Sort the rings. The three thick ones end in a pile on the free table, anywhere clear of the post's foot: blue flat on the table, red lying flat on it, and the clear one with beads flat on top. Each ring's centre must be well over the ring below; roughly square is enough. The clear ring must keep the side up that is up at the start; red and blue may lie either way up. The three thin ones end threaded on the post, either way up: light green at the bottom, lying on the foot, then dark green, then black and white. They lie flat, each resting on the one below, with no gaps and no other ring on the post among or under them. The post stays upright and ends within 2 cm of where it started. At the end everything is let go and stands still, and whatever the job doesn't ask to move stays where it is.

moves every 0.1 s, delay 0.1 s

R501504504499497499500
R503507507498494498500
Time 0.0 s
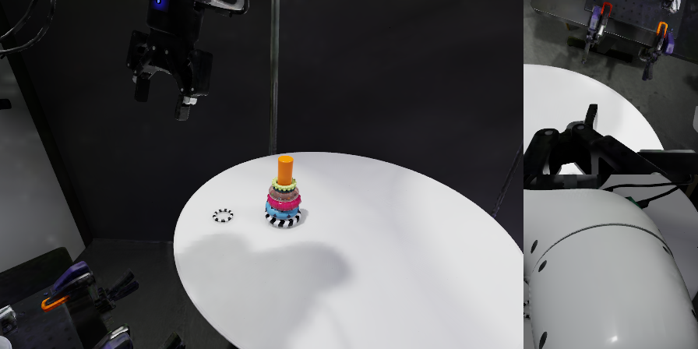C530 R459540358471594484416482551088e383462300

R506514515496488497500
R511521522493483495500
R514527527491479493500
R516530531490476492500
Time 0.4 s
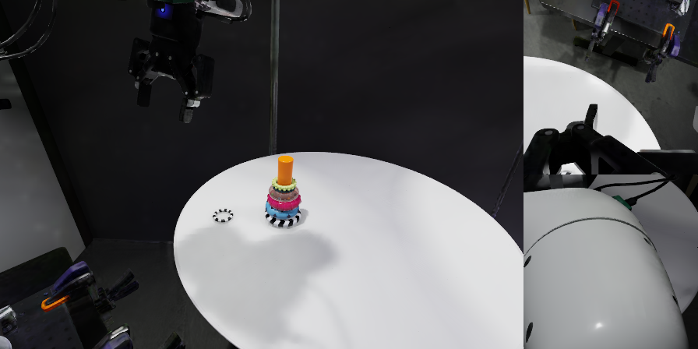C530 R460544362475594479411486544088e384462303

R518530533490475492500
R519529533490474493500
R521528533490474493500
R522527533491474493500
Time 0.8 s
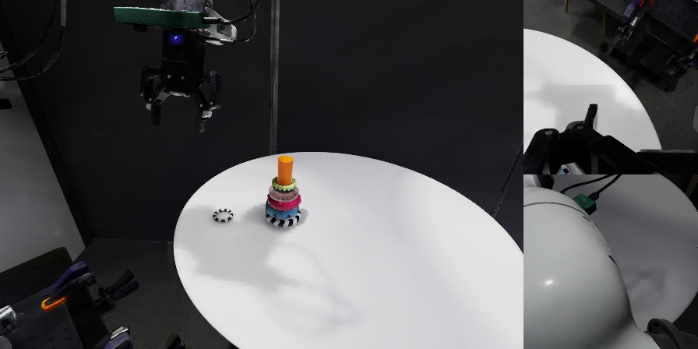C530 R462554371488593465403496522088e389462311

R522526535491474493500
R522526535491474493500
R521526536491474493500
R521526537490474492500
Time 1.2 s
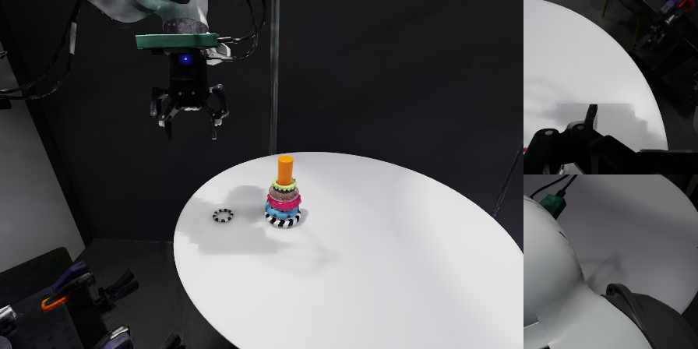C530 R466562380505589456400504497088e394464319

R521526537490475492500
R521526538490475493500
R521527538491475493500
R521527539491474493500
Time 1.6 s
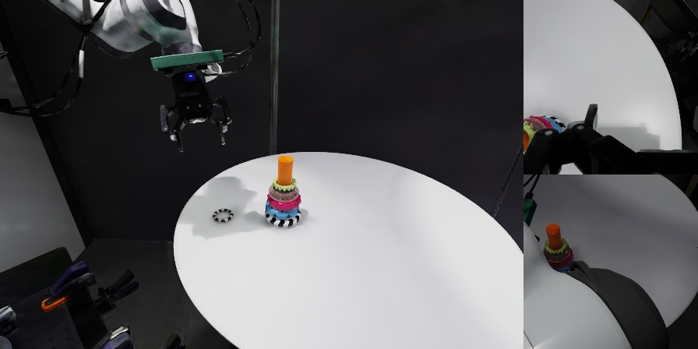C530 R470571389523584450404510472088e397467328

R521527539491474493500
R519526539491474493500
R519526540490475494500
R519526540490475494500
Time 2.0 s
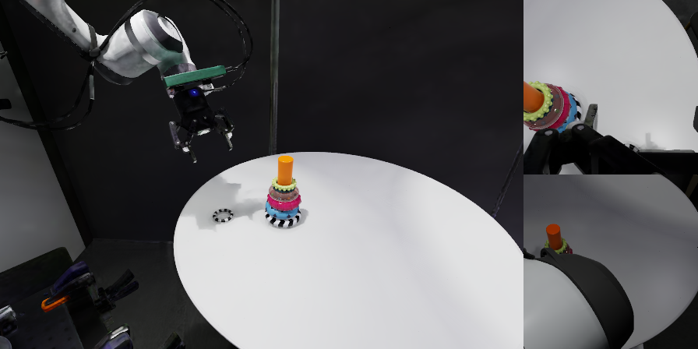C530 R474580399542577451415513448088e400471336

R519527541490475494500
R519527541491475493500
R519528540491475493500
R519528540491475493500
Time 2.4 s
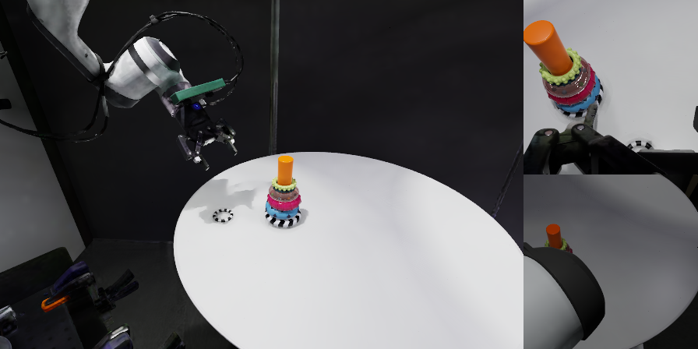C530 R478588408558569456432512428088e403476344

R520528536491474494500
R521529533490474494500
R523528527491475494500
R524526521491478494500
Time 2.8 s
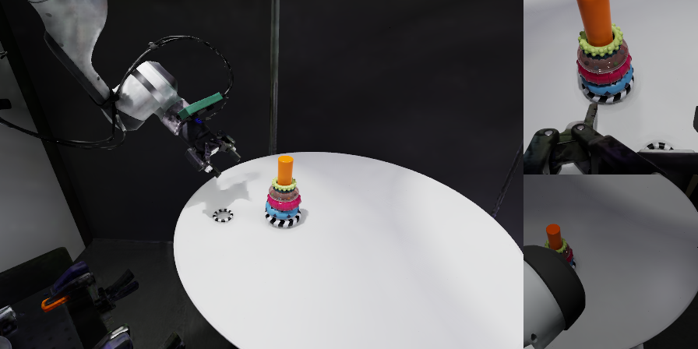C530 R482597417572561467453509412088e405481351

R521521516493482495500
R518517511494485496500
R515513509496487496500
R513510507497489497500
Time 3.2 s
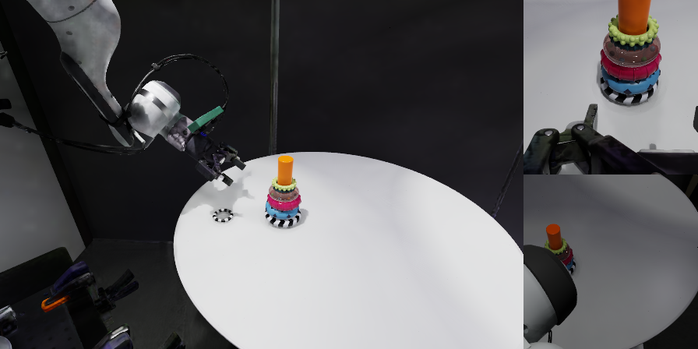C530 R487605421580555476469504405088e408485355

R511509506497490497500
R509508504498492498500
R508507504499492498500
R507507503499493498500
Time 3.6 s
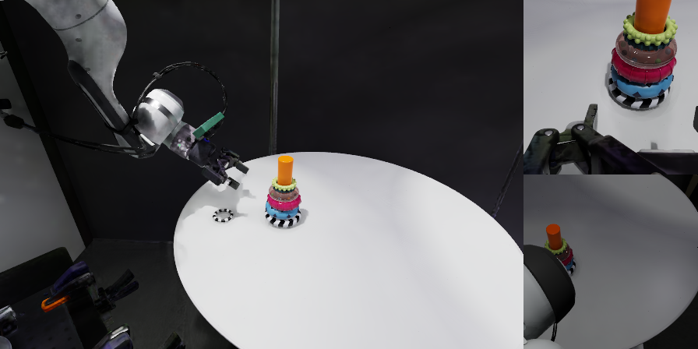C530 R490608422583552481478500403088e409487357

R507506502499493498500
R505505502500495498500
R504503502501496499500
R502501503
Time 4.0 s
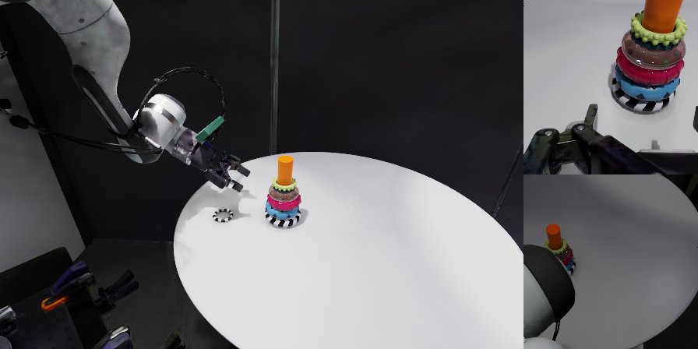C530 R492610422585551484483498401088e409488357

R501500503
R501499503
R501499502
hold
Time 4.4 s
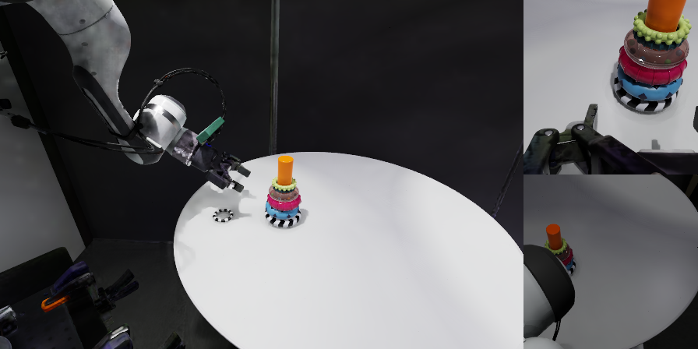C530 R492610422585551486484498401088e409488358

hold
hold
hold
hold
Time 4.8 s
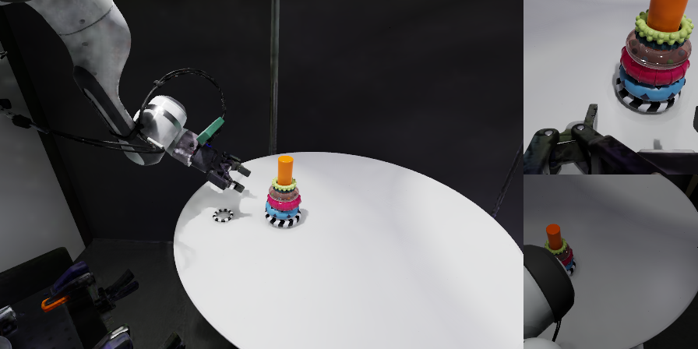C530 R492610422585550487485500401088e409488358

hold
R508499495
R517499489
R528500482
R537502477
R541503475
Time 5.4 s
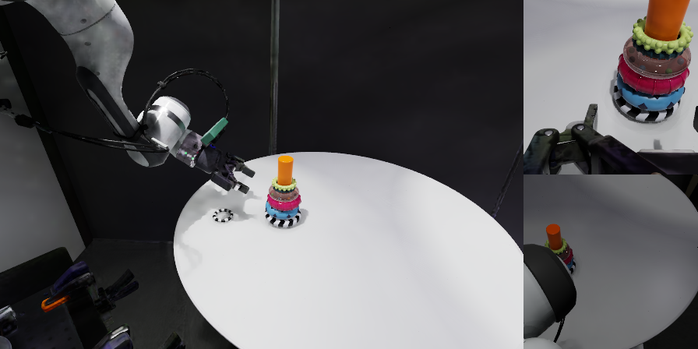C530 R497610420586549487485500401088e410488357

R541503476
R529503484
R524503490
R522503495
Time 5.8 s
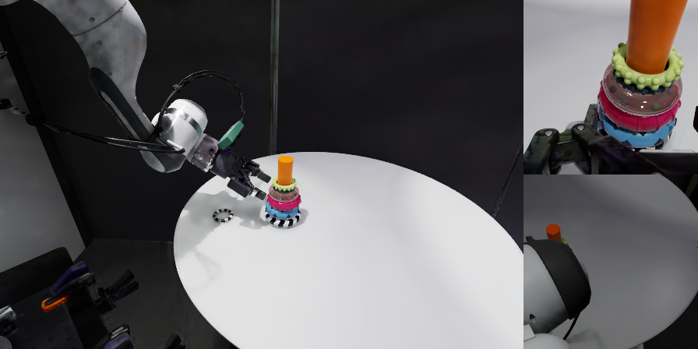C530 R508610412586550487485500401088e414488355

R517503500
R519503501
R520504501
R520505502
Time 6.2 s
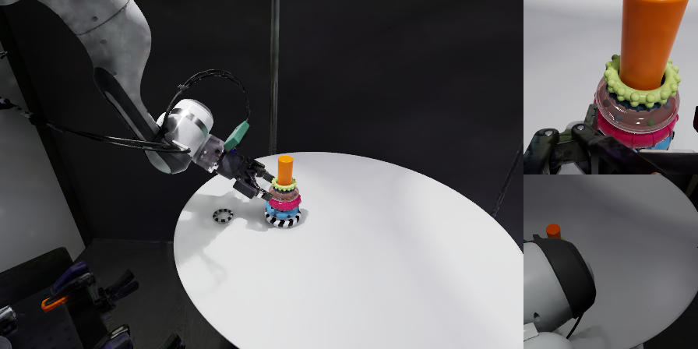C530 R512609411586550487485500401088e415488354

R518506502
R517506503
R517506503
R517506503
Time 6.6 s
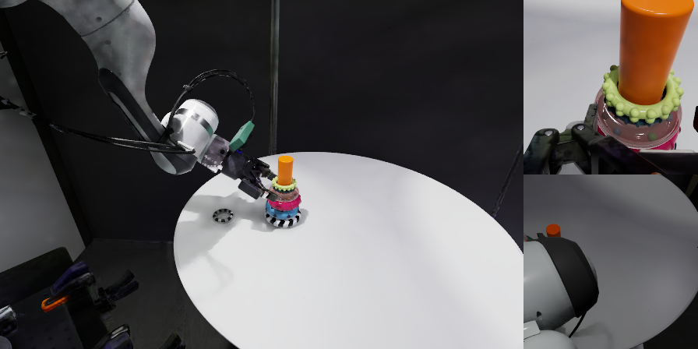C530 R515609410586550487485501401088e417488354

R518506503
R517506503
R514506503
R511506503
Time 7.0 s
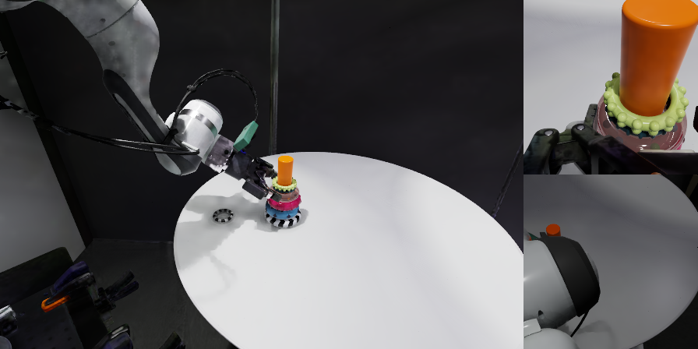C530 R518609410586550487484502401088e418489354

R509506504
R508506504
R508506504
R507505503
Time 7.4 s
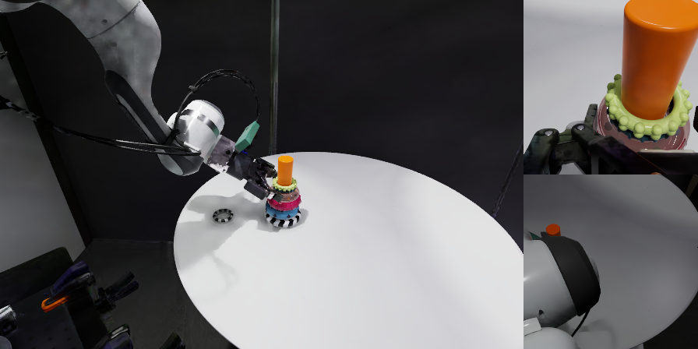C530 R519610410586550487485501401088e418490354

R505504502
R502503502
R499501502
R498499501
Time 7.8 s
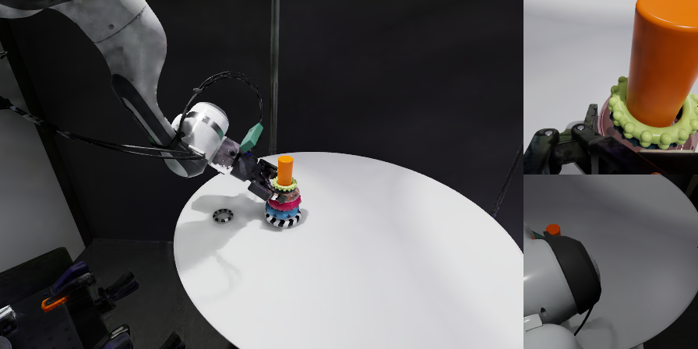C530 R521611410586550487485500401088e420491355

R498499500
R498498499
R499498499
R499498498
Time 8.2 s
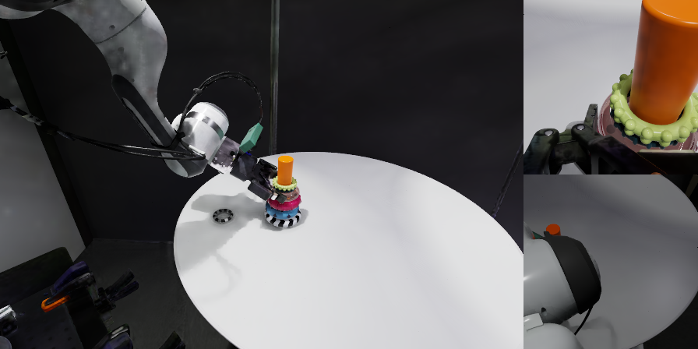C530 R521611411585550487485500401088e420491355

R499498498
R499498498
R499498498
R499498498
R499498498
R499498498
R499498498
R499498498
R499499498
R499499498
R498500498
R498500498
R499500499
hold
R500500500500501499460
R500500500500501499460
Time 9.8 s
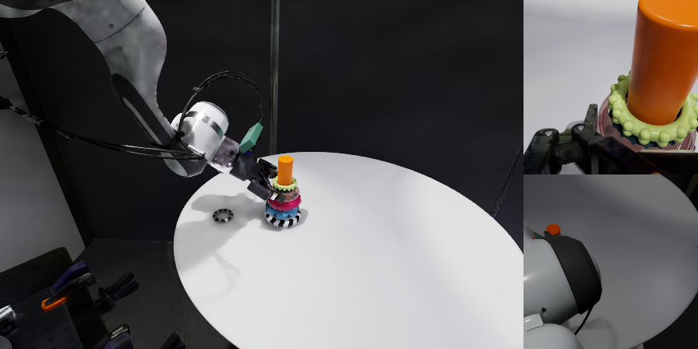C530 R520611411585551487485500401087e420491354

R499500500500500499460
R500500501500500500460
R500500501500500500460
hold
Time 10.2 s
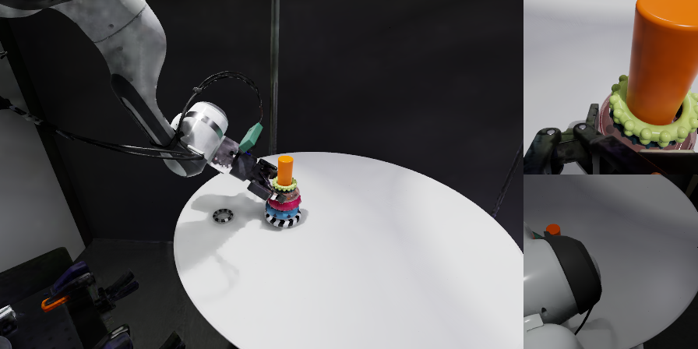C530 R520611410585550486484500401086e420491354

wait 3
R500496499
R499492497
R500492497
R499493497
R499495497
R500497497
R500498497
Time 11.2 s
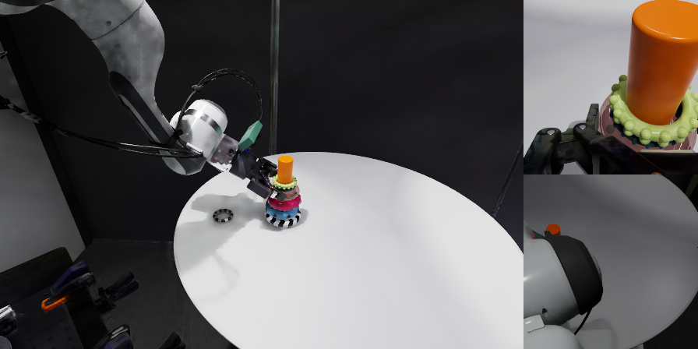C530 R520609410585550487484500401086e419490354

R500498497
R500498498
R501498498
R501498498
hold
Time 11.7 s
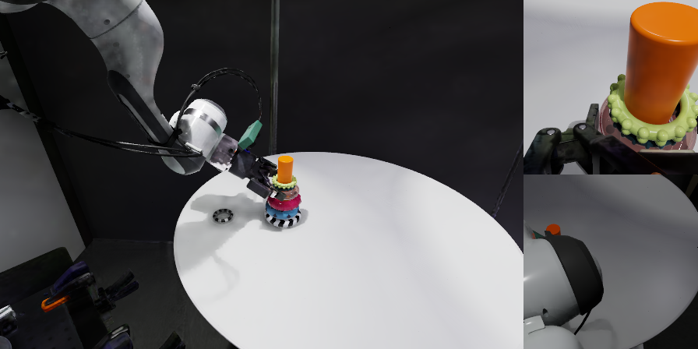C530 R520609410585550487485500401086e419490353

hold
hold
hold
hold
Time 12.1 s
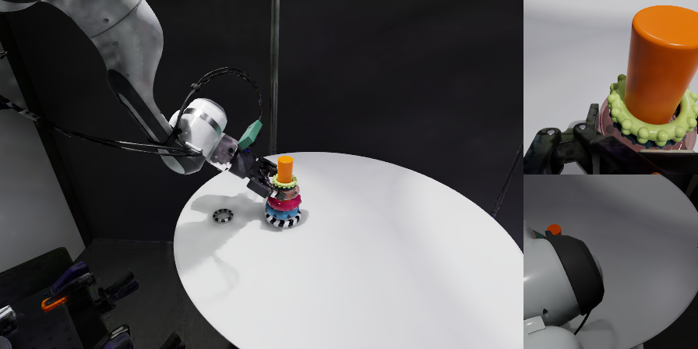C530 R520608409585550486484500401086e419489353

R500493501
R499484501
R499470501
R499459501
R498451500
R497447499
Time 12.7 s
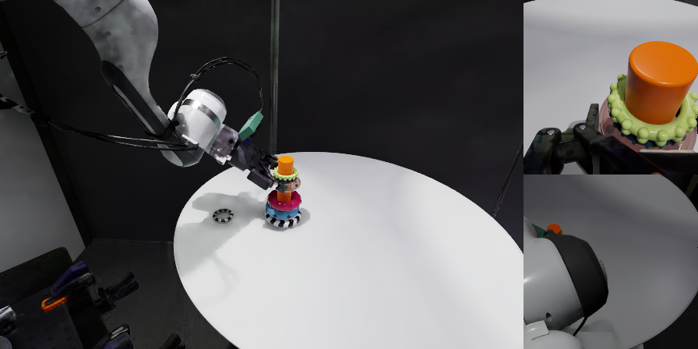C530 R521601410585550486484500401086e417486350

R497446498
R497446498
R495450500
R493455503
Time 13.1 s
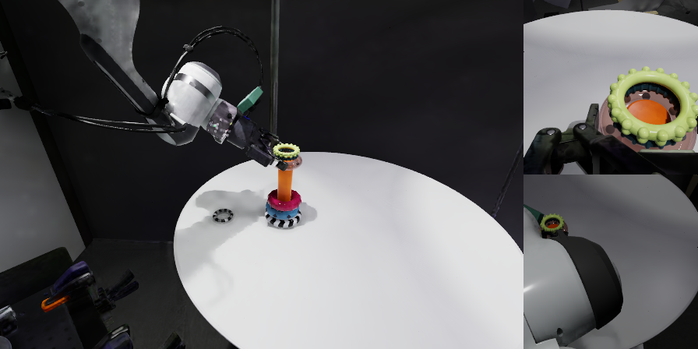C530 R521585410585550487484500401086e412479344

R485469514
R477482525
R470495536
R468502542
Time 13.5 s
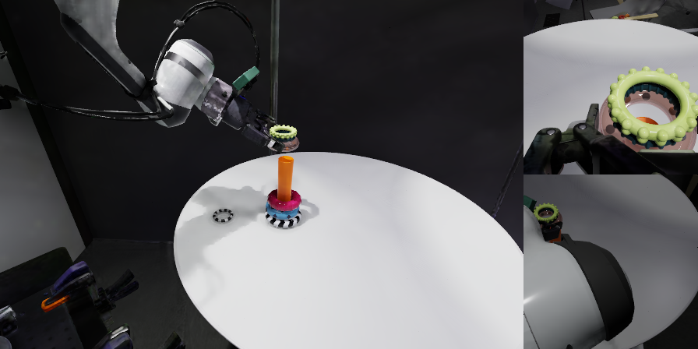C530 R517575413585551487484500401086e409475340

R469504545
R482504536
R485506537
R485509539
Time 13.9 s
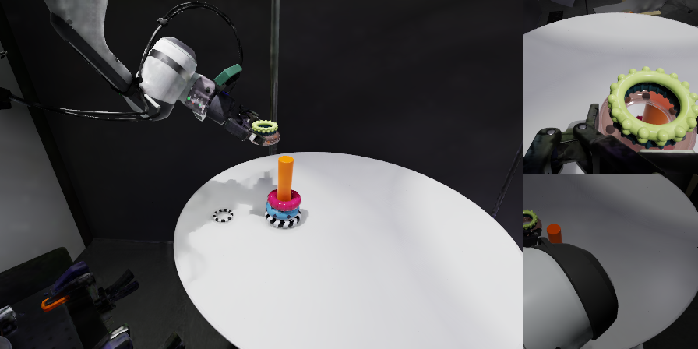C530 R506575422585551487485500401086e406475343

R482510545
R485510540
R485517540
R486525539
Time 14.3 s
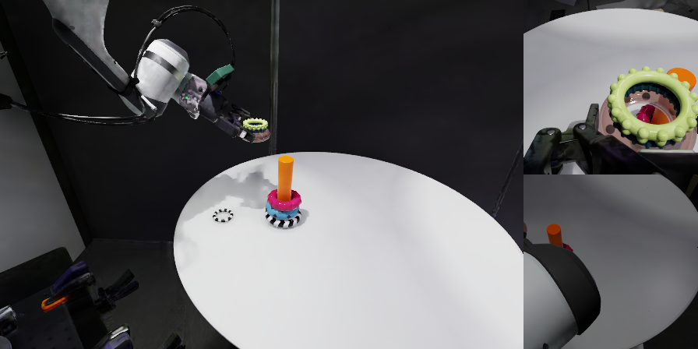C530 R500576431585551487485500401086e405478347

R487529537
R491538533
R495545528501502498490
R498551524502502498490
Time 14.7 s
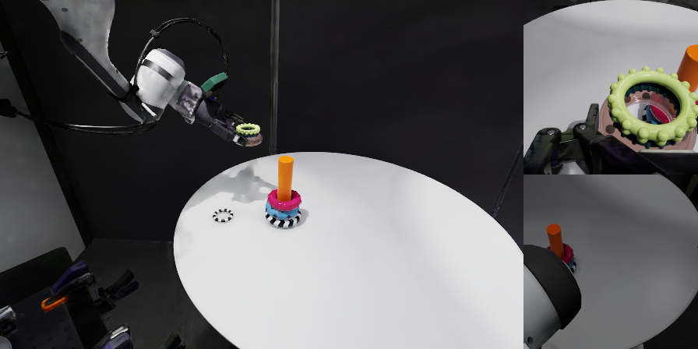C530 R495583438585552487486498401086e406483353

R501554520502502497490
R504554518503501497490
R506553517503501496490
R507539516503500496490
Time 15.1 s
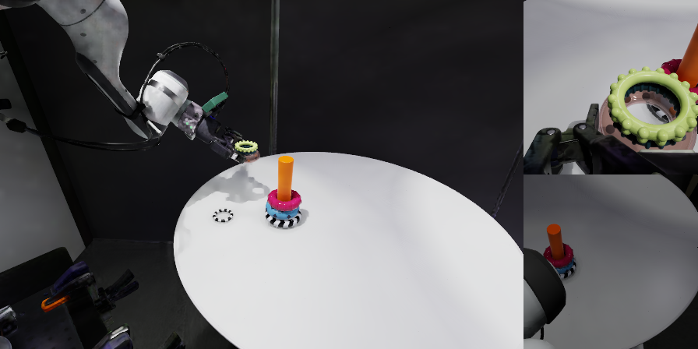C530 R493598439584553485484497401086e408490360

R507539517503500496490
R507541517503499496490
R507545517503499496490
R507537517503499496490
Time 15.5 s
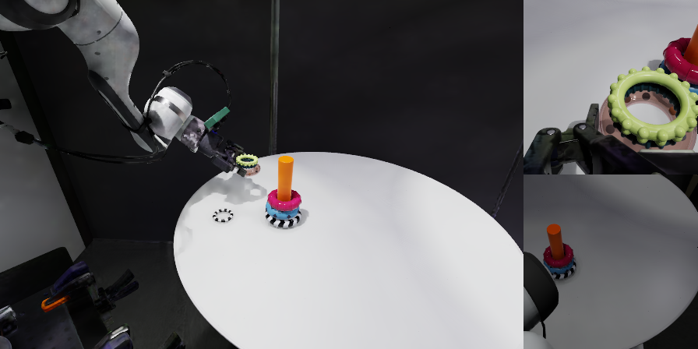C530 R493609439584552484483496401086e410496365

R507536517503498496490
R507532517504498496490
R506530517504498497490
R506525516504498497490
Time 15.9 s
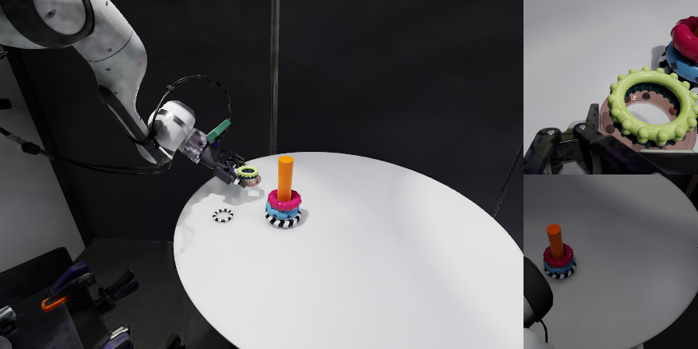C530 R494618439584552483483496402086e411502368

R505523516504498497490
R505521516504498497490
R505520516504498497490
R504517516504498497490
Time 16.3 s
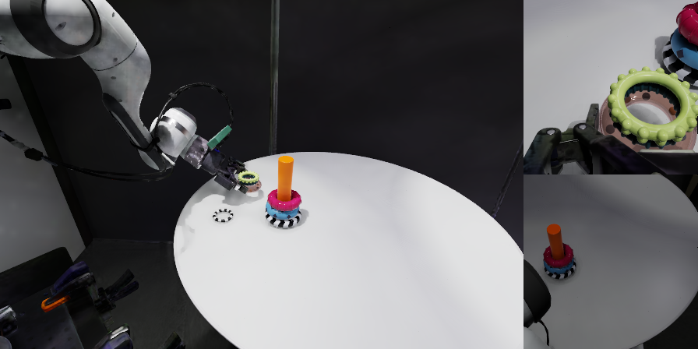C530 R494623440584552483483496402086e412506370

R504517515504498497490
R504516515504498497490
R504517514504498497490
R505517514504498497490
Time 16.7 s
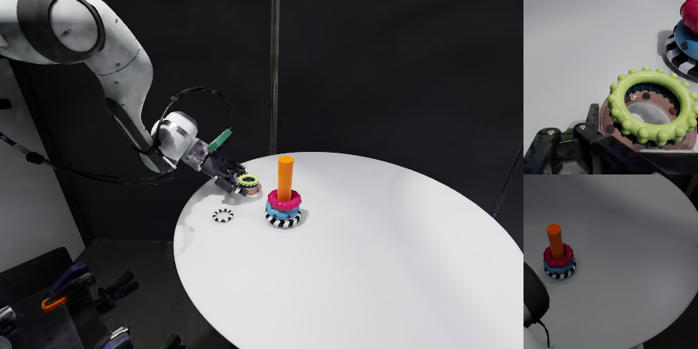C530 R494626440584552483482496402086e412508371

R505515514504497497490
R504512514504497497490
R504510514504497497490
R503508514504498497490
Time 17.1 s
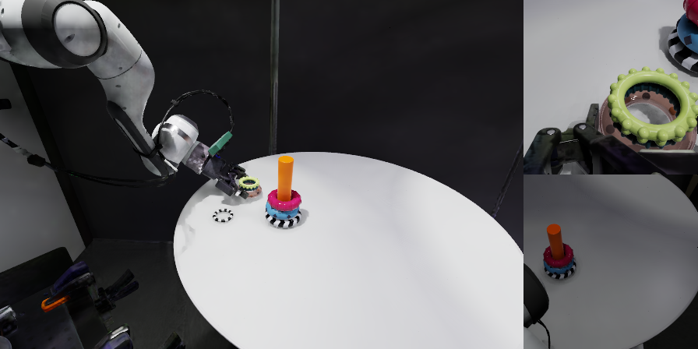C530 R494628440584551483483496402086e413509372

R503507514504498498514
R503508514504498498500
R503508511503498498500
R503506507
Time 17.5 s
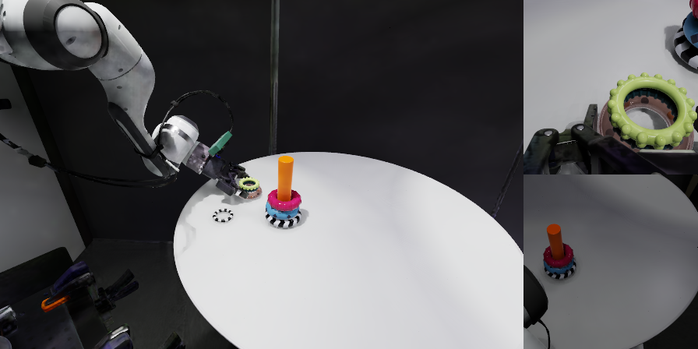C530 R494629442585551485484499401088e412510372

R501505504
R500502502
hold
R500498500
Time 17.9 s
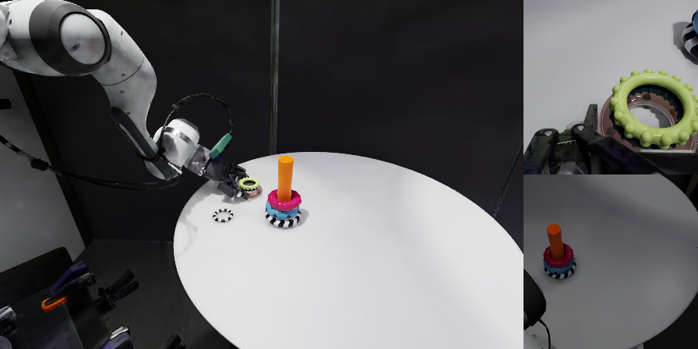C530 R495631444586550487485500401088e412512374

R500498499
R500498498
R499499498
R499499498
R499499498
R499499498
R499499498
R499499498
R499499498
R499499498
R499499498
R499499498
R499499498
R499498499
R500498499
hold
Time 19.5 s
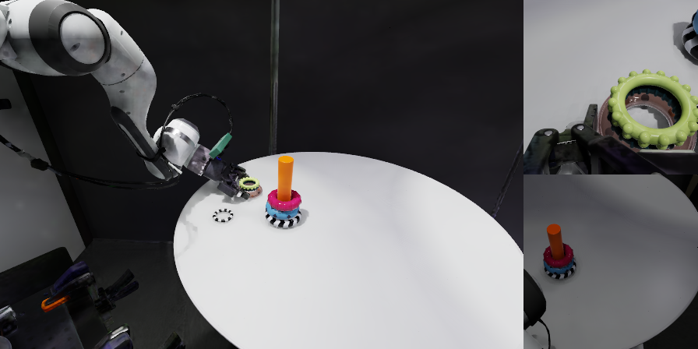C530 R495630444586550487485500401088e412512373

hold
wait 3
R493496501
R485490502
R479482502
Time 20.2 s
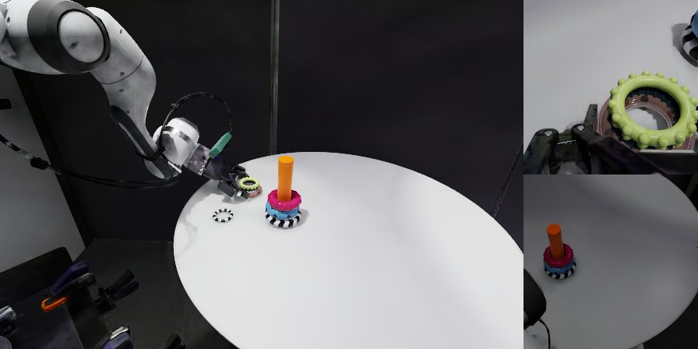C530 R495630444586550487485500401088e412511373

R475476503
R478468500504505499500
R483461497507508499500
R489449495513513499500
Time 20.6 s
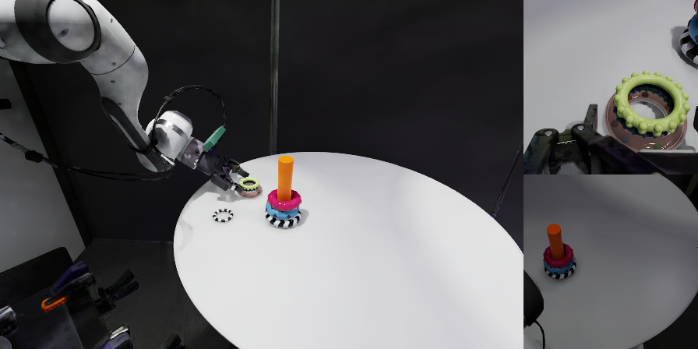C530 R489624446585551489485502401088e410506371

R493439494517516498500
R494431493520518498500
R494427492522519498500
R493428491522519499500
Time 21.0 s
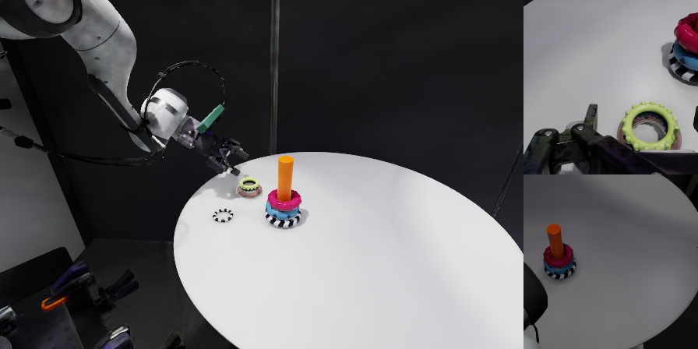C530 R489606447584552487474519405088e407497366

R493429490523519499500
R495436486522519499500
R497443482522519499500
R499456477520518499500
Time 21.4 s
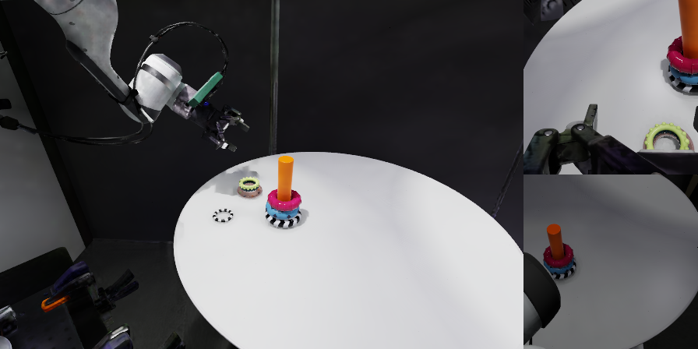C530 R489585446582555486460539417088e404486358

R501467473518516500500
R504477464518516500500
R507483458519516500500
R505490465516513500500
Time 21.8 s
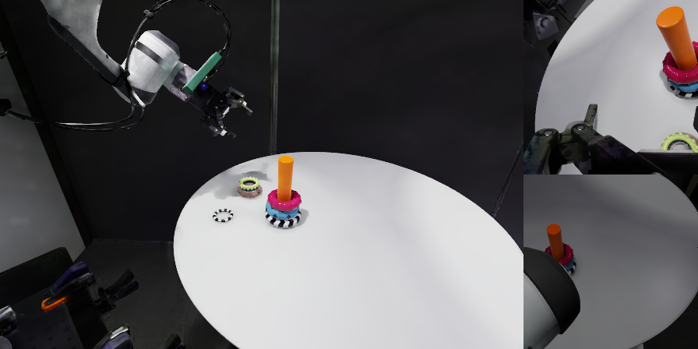C530 R491573439581557484449554433088e402479350

R506497462516512501500
R507502460517512500500
R507505461516512500500
R509512461517513500500
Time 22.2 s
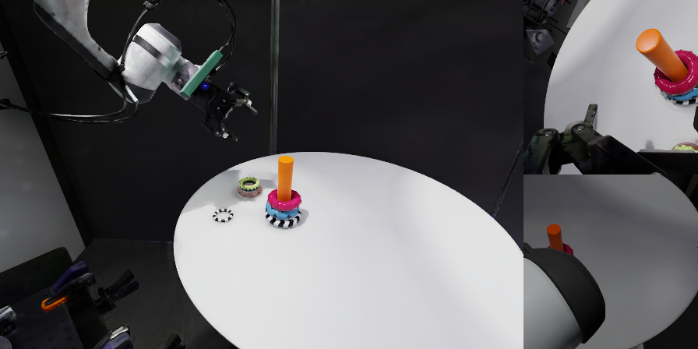C530 R494572428579559484442563448088e402474343

R510517462519513499500
R509528469521514498460
R508537475522515498460
R505531485516512498460
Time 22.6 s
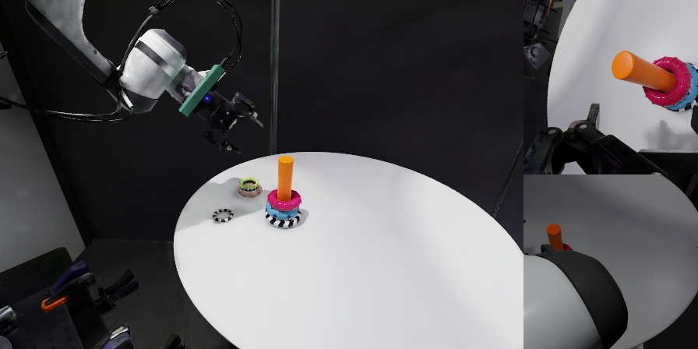C530 R497578417576563485436570468080e402472338

R504534493515511498463
R504539501515511498473
R505543505515510497483
R508548505515511498493
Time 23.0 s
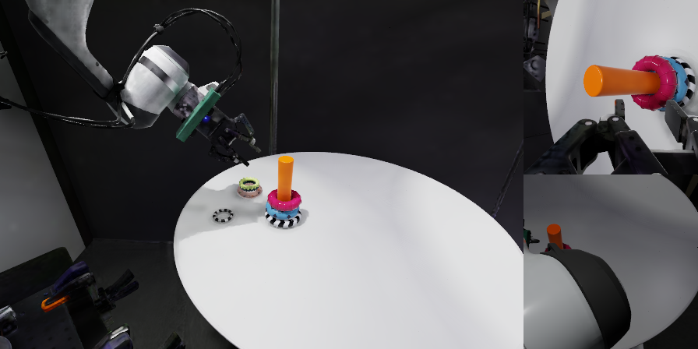C530 R496587413575565486434574487040e404473339

R510547506514510498500
R511542506512509498500
R514535507510507498500
R516528508507505497500
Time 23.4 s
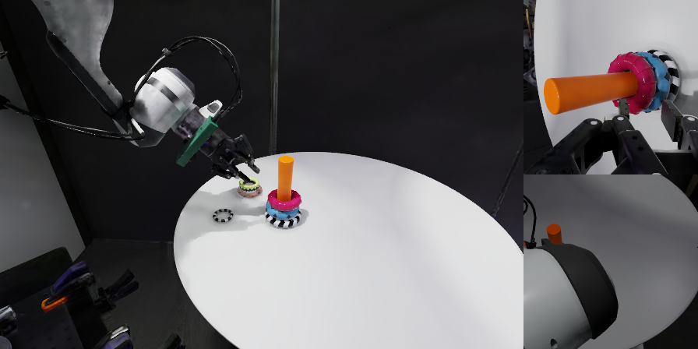C530 R495600411574567487433574502037e407476343

R518522509506504497500
R517517510504503497500
R517514510503502498500
R517512510
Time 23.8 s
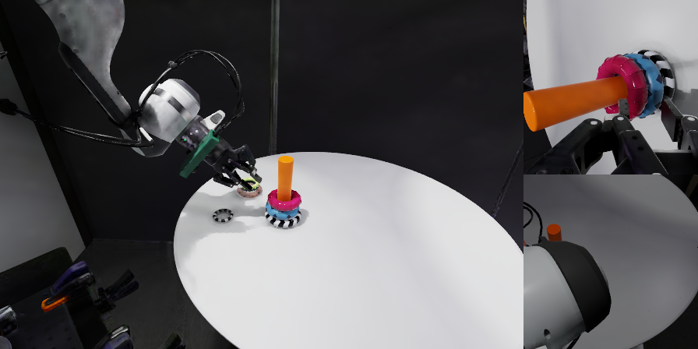C530 R497605411574567488434574508037e409479346

R517512509
R517512508
R517513508
R516512508
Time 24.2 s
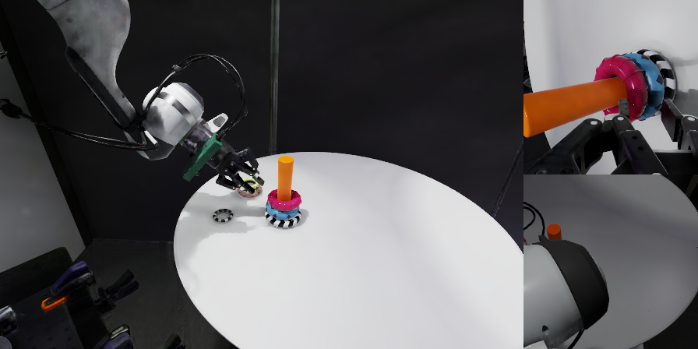C530 R499607411573567488434574509037e411480348

R515510509
R513508509
R512506509
R511505509
